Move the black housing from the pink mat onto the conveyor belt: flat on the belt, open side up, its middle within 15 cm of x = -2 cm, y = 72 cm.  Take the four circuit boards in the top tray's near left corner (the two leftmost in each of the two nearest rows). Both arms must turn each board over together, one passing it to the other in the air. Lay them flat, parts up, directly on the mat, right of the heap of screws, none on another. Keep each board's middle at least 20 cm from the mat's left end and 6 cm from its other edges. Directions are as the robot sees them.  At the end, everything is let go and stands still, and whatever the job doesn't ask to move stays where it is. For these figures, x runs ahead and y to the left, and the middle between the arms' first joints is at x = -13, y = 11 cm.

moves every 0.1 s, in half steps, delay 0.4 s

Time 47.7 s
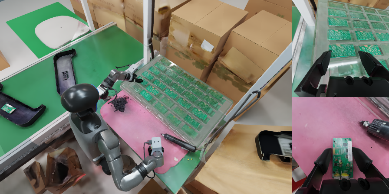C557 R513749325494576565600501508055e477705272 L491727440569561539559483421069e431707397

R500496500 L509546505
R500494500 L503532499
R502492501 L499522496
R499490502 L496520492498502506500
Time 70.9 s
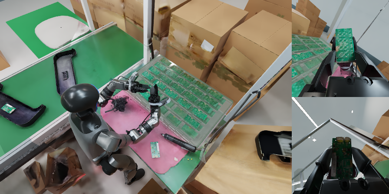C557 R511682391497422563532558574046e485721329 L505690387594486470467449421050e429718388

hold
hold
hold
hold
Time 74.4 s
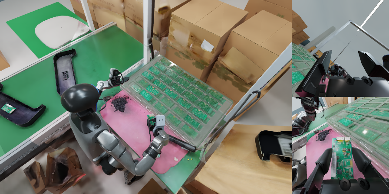C557 R508728358469544584594526521046e493708287 L467692413572433483433438458067e410724388

R516534478480504472490 L477500520491502490500
R513532487489506484490 L483500513494502494500
R516530497495506490490 L486498510495502496500
R513534498496506492490 L489500509495500496500
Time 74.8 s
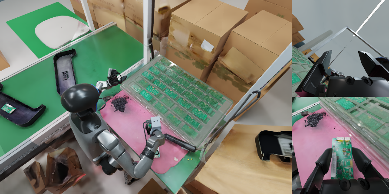C557 R507737354479563575598509520046e491707285 L463692417566426489428440465067e409723388

R516530497496504492490 L489498509495500496500
R516524497498504493490 L490498509
R516520497498506493490 L491500508497500497500
R516516497498506493490 L492500506
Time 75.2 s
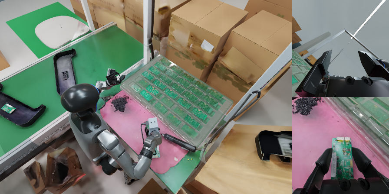C557 R506743353483568571598504519046e490708284 L460692419564424491426441468067e409723389

R516516497497506495490 L492498506499500497500
R516516495497504495490 L492498506499500497500
R516512497499504496490 L492498506
R516506495499504496490 L494498504
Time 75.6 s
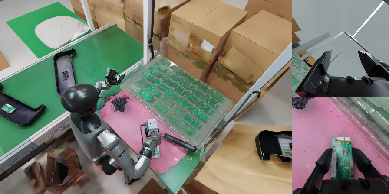C557 R506747354484569570598503519046e490710285 L459692420563423492425442470067e408723389

R515502494499506496490 L497498503
R515502492499506497490 L497498503
R515502494499506497490 L497498503
R515502492499506497490
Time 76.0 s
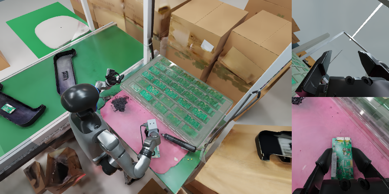C557 R506749354484570570598502520046e489711285 L459693420562422493424442470067e408723389

R515502492499506497490
R515500492499506497490
R513502494497506497490
R506502496
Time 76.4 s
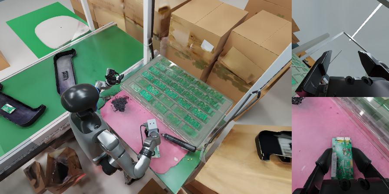C557 R506749354485569570598502520046e489711285 L458692421562422493424442470067e408723389

R503500497
hold
hold
hold
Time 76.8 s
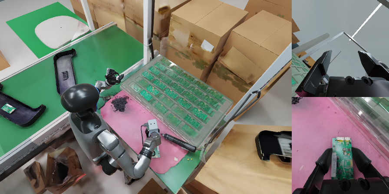C557 R508749354487570571598501518046e489711285 L458692421562422493424442470067e408722389

hold
hold
R498500499500498500519
R498500499502498501519
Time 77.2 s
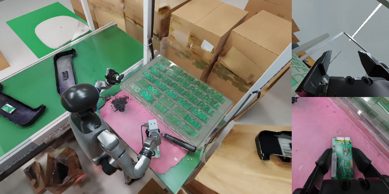C557 R508749353488570570599500517047e489711285 L458692421562422493424442470067e408722389

R502500501502500501514
hold
hold
hold
hold
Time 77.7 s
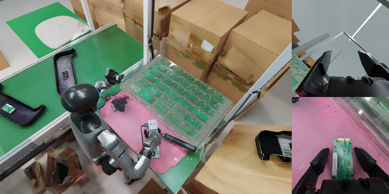C557 R508749353487570570598501518062e489710285 L458692421562422493424442470067e408722389

hold
hold
R499454502
R499406504
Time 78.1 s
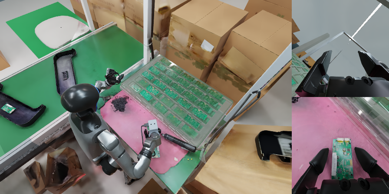C557 R508749353487570570598501518063e490709285 L458692421562422493424442470067e408722389

R488378536500490500500
R479382567502482501500
R476424576497480503500
R473466567491480508500
R478484564489482507500
R485494544492486506500
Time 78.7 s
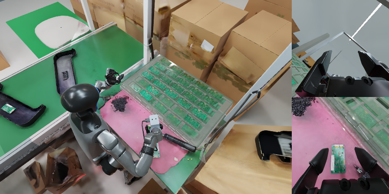C557 R510730359489569571598496519064e496704290 L458692421562422493424442470067e408722389

R490500547493488502500
R490498560496484501500
R488490578496480499500
R493496552496486499500
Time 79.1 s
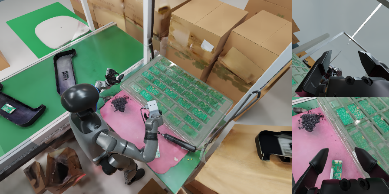C557 R507724371481571568596499529064e502700302 L458692421562422493424442470067e408722389

R493506552496486499500
R492508563498484499500
R488506578499480497500
R494506555499484497500
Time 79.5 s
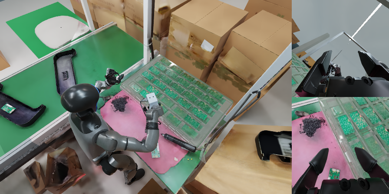C557 R505723383474573564593500537064e504697316 L458692421562422493424442470067e408722389

R497508546499486497500
R497504541499488497500
R493500544501486496500
R495500534501488496500
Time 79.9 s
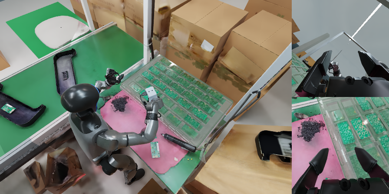C557 R504725392470573561590502543064e503696325 L458692421562422493424442470067e408722389

R494498530501490496500
R494494525501490496500
R494492523501490496500
R495492521503490497500
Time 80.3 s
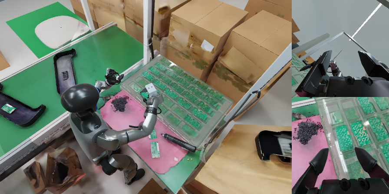C557 R504727399467574558588502548064e500694333 L458692421562422493424442470067e408722389

R493492521503490497500
R495492520503492497500
R492490516501492496500
R494488511501492496500
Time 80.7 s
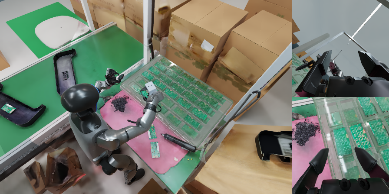C557 R504728403465575557587502550064e497693339 L458692421562422493424442470067e408722389

R494488506501492496500
R492486506503492497500
R492486506503494497500
R491484508503494497500
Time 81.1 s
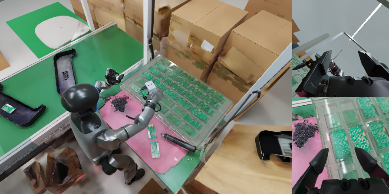C557 R503729405465575556586503551064e495692341 L458692421562422493424442470067e408722389

R494490504
R497494503
hold
hold
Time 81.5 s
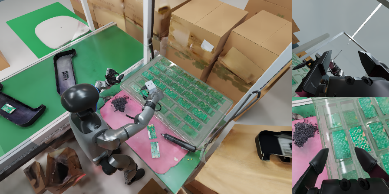C557 R503728406465575556585501552064e495691342 L458692421562422493424442470067e408722389

hold
hold
R500514500497502497500
R502524501493504496500
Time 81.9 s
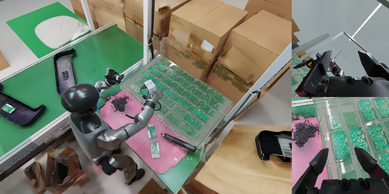C557 R503727406464575556585501553064e495691342 L458692421562422493424442470067e408722389

R502530501491506495500
R505528497491506495500
R507522498493504496500
R505522497494504498500
R505522497
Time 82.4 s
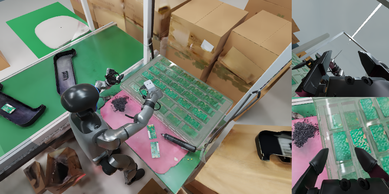C557 R502729406465576554585501553064e494691343 L458692421562422493424442470067e408722389

R505518497
R503520499
R503514499
R501510498
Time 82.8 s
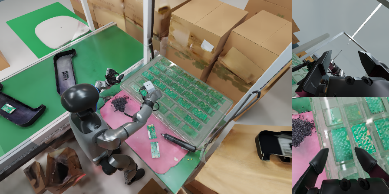C557 R503733406468579552586501551064e493692345 L458692421562422493424442470067e408722389

R503506497
R501504496
R503504497
R503504497
